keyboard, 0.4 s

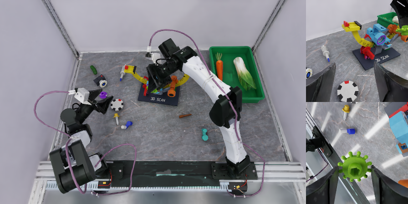R -32 749 481, -70 72 -5, 57 59 57, 53. L -249 744 456, 60 -13 79, 79 -6 -61, 65. Camera 948, -4 88 48, 100 4 0

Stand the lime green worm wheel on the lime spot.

R> d14 f20 w17 i12 l10 x14 L> a1 f1 s1
